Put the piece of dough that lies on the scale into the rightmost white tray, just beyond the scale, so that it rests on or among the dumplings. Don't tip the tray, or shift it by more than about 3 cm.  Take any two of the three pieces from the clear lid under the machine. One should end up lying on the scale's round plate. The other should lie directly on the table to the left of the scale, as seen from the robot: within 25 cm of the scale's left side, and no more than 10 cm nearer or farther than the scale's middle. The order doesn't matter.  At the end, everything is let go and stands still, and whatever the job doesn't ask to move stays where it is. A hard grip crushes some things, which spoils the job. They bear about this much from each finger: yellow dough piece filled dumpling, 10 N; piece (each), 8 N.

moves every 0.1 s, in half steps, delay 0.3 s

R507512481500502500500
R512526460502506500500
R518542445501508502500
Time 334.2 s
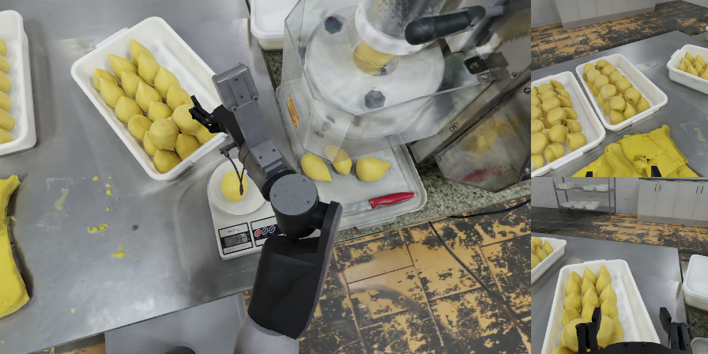C570 R476623336453526584587501549070e493650213 L301621269511556582599504484071e330627157

R520550437500510502500
R526558426500512502500e478476379
R526564418500514502500e480460365
R524576419496516499500
R517574424496516499500
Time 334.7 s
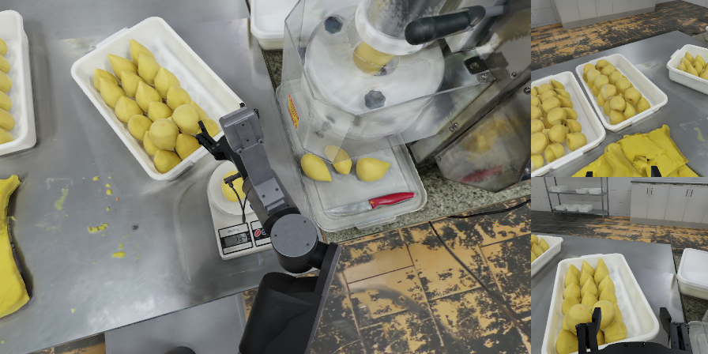C570 R479630325458523588590500544070e487648198 L301621269511556582599504484071e330627157

R509570436494516501500e473444407
R503566447492516500500e498440417
R493564463490512498500
R489560477492510500500
R490532489496506501500e511484482
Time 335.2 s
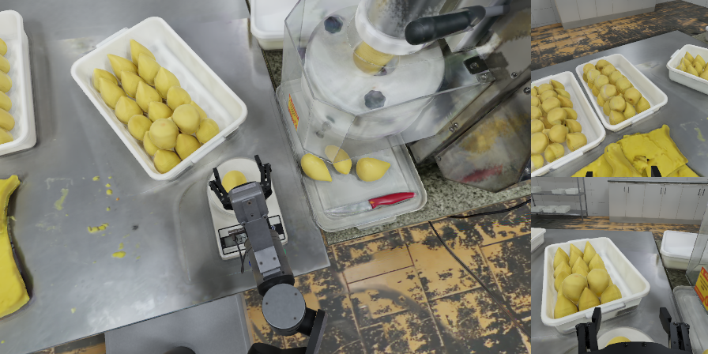C570 R484645309471523593595499530070e479638172 L301621269511556582599504484071e330627157

R493514494e513492491
R497502497
hold
hold
R495522505498502500500
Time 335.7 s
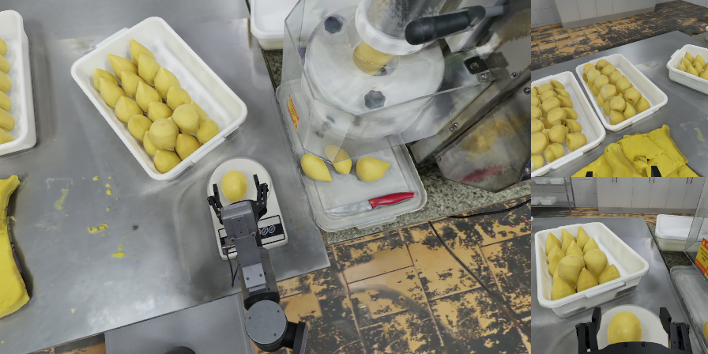C570 R483653305477527594597500524070e480632164 L301621269511556582599504484071e330627157

R491542510496506499500
R489556518496508501500e522508510
R488558522496510501500e532510512
R485554521
R486544523
R495530521e540512520
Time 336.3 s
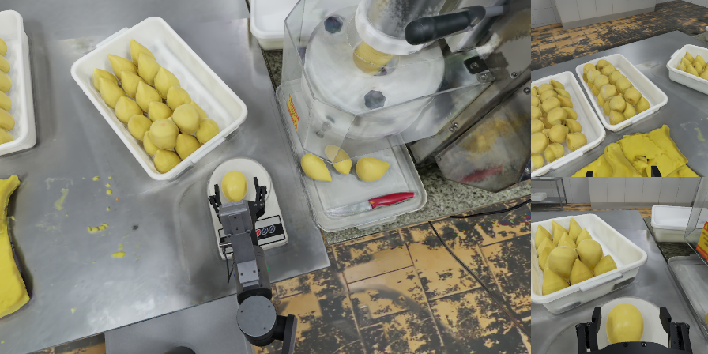C570 R483662307483530594598500518070e481633166 L301621269511556582599504484071e330627157

R496522517e553506517
R494512509500498498479
R495506503500500500479
R497498503500500500487
hold
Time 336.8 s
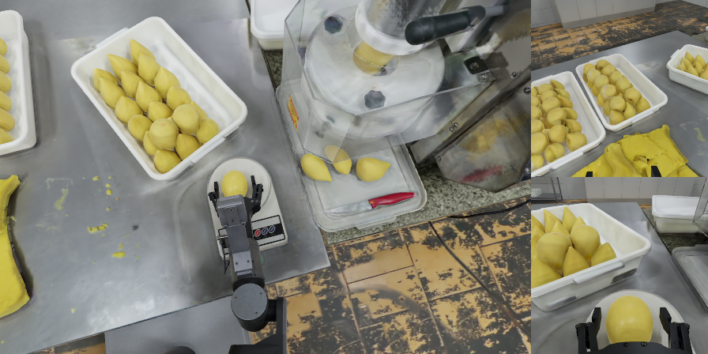C570 R481671311484531594599500517067e489636170 L301621269511556582599504484071e330627157

hold
hold
R498486510
R496472517
R491456527e543504519
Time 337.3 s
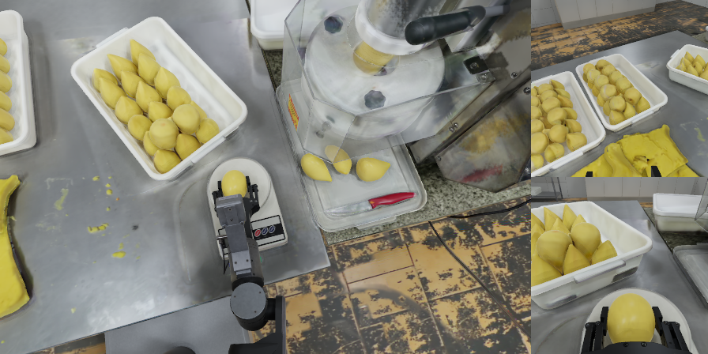C570 R480672311484531594599500517052e490636170 L301621269511556582599504484071e330627157

R490450531e553506525
R481450535500494498500
R478450538
R487464526
R495482511e516502512
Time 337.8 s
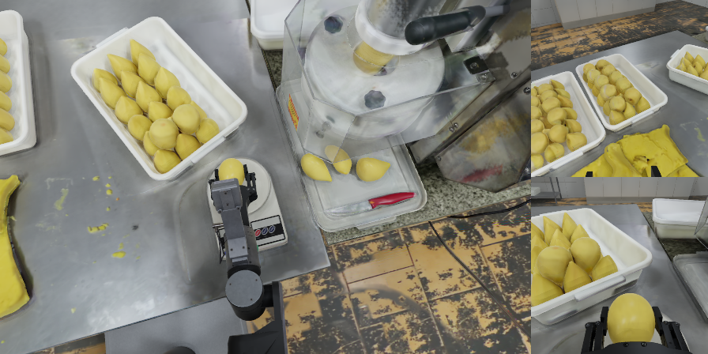C570 R479665316484533593599500517052e496637174 L301621269511556582599504484071e330627157

Re516498504
hold
hold
hold
R488486514496494499500
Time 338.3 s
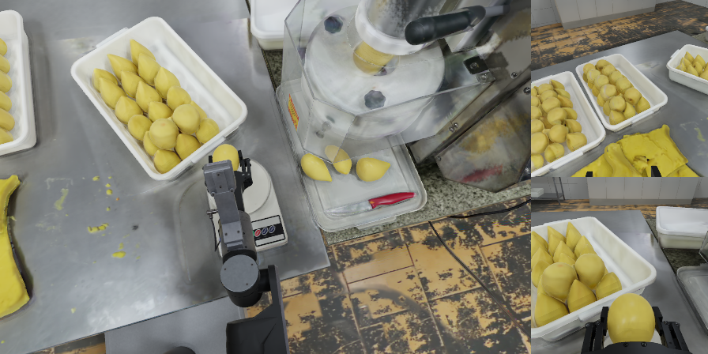C570 R477659321483532593598500518052e499640179 L301621269511556582599504484071e330627157

R478470530494490499500
R465448551494488499500
R459446560492486498500
R443442574491480496500
R434446583489476495500
R426452593487474493500
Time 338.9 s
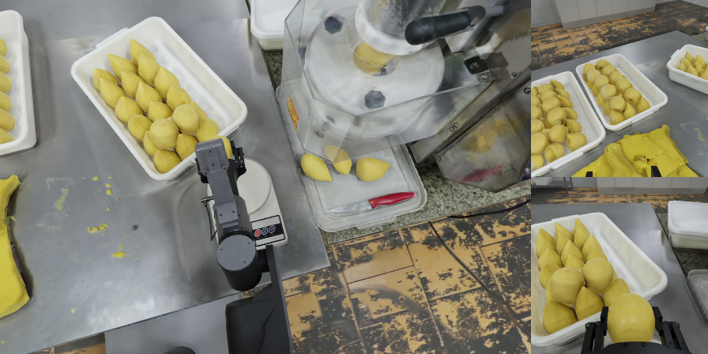C570 R472656326477539589597501525052e501643190 L301621269511556582599504484071e330627157

R422464598486474490500
R422478600486472490500
R424490601484472490500
R431512596484476488500
R432520591487478486500
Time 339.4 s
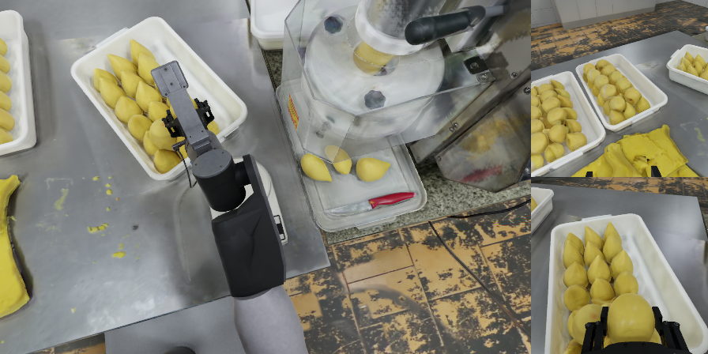C570 R453650346461554574589501546052e504645226 L301621269511556582599504484071e330627157

R447536573490484489500
R458540562494490492500
R469552542495494495500
R474552529
R486544517
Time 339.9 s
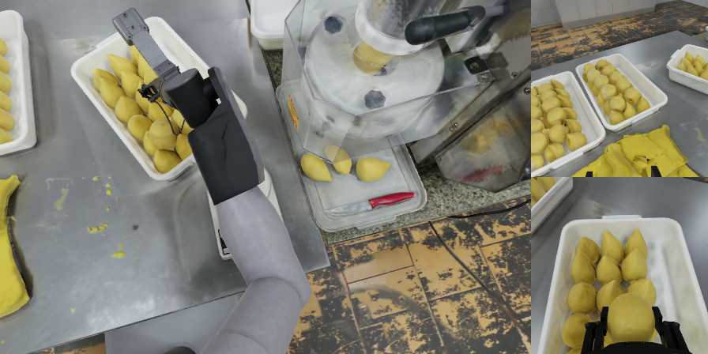C570 R437657366453567558578500562052e501633256 L301621269511556582599504484071e330627157

R489536510
R494522509
R495514505
R497508503500500500519
R498504501500500500519
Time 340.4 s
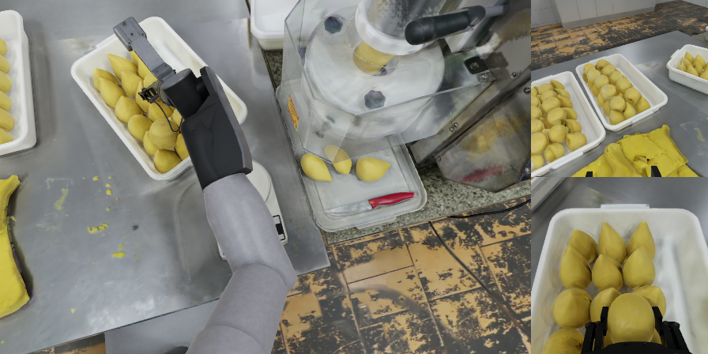C570 R432669371453568556577500564052e495631261 L301621269511556582599504484071e330627157

R500500500500500500513
hold
hold
hold
hold
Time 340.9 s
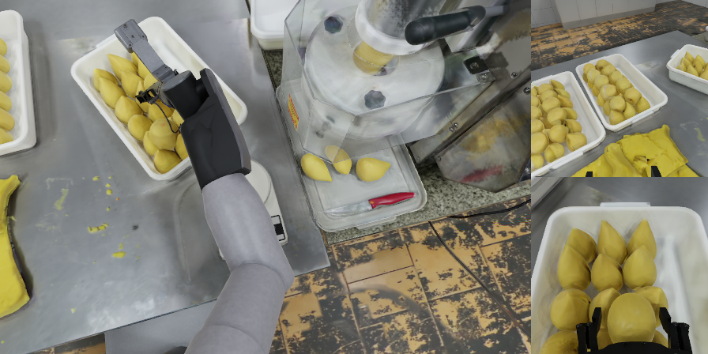C570 R432670372453568556577500564070e495631261 L301621269511556582599504484071e330627157

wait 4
R503480497
R506462491
R518444486
R526438480
R540444462502502500500
R552452449504502501500
R571470431506504501500
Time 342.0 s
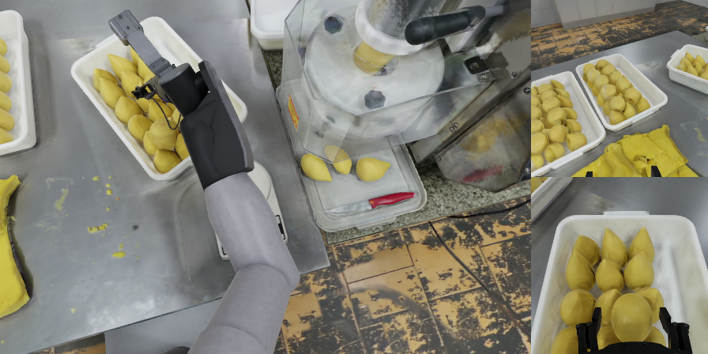C570 R433661370453568556577500564070e498631260 L301621269511556582599504484071e330627157

R584480420507506504500
R590496409507506504500
R595504406506506501500
R595514406506506499500
R595518408508506500500
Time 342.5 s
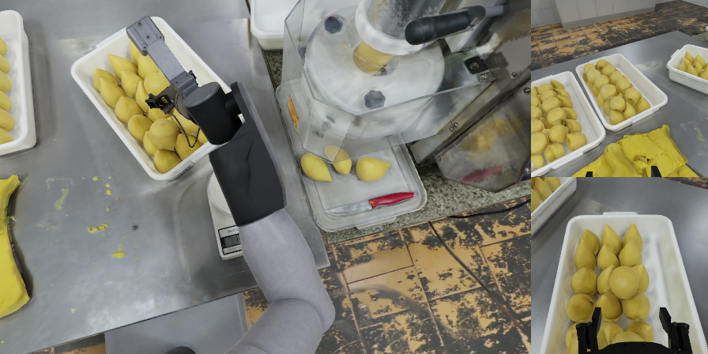C570 R448650354452563561578499562070e511634245 L301621269511556582599504484071e330627157

R595530408506504499492e555478359
R597536408504504499492e543468358
R597542408505506497495
R596544410505506497500
R600550413505506497500
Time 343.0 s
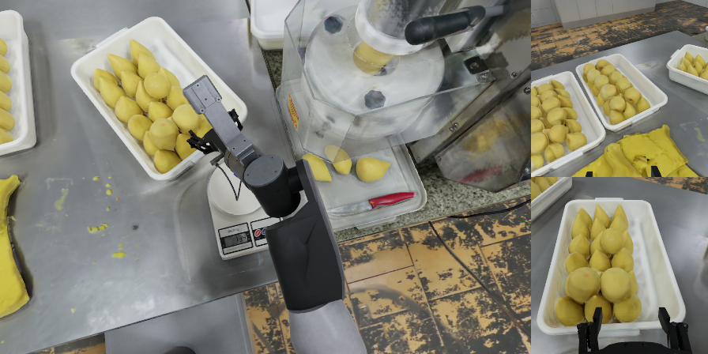C570 R471651333453556569581495559066e525634214 L301621269511556582599504484071e330627157

R604552420507506498500
R610556430507504498500
R616556440507504496500
R615550460508504494500
R611548476508502494500
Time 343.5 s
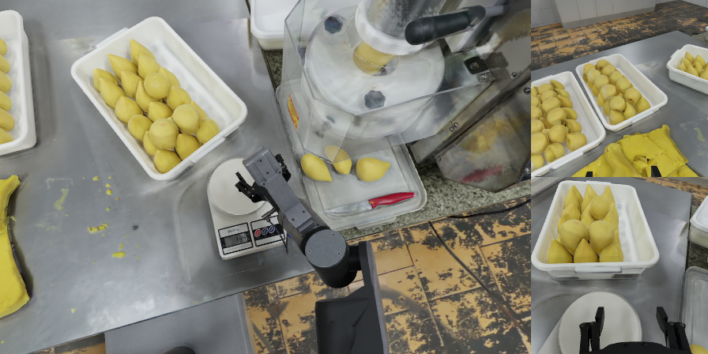C570 R494659314455549575582488556063e526626185 L301621269511556582599504484071e330627157

R596544497508502494500
R582540512508502494500e503518530
R555532528507500496500e505524540
R540530539507500498500
R519518525
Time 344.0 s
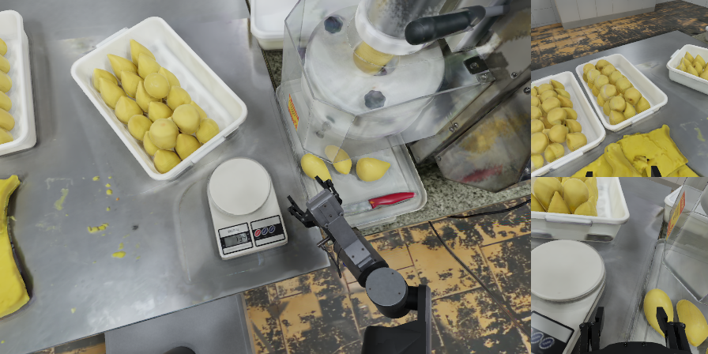C570 R519671307458545579581480555063e525623179 L301621269511556582599504484071e330627157

R506506510
hold
hold
hold
R498510518501500502500
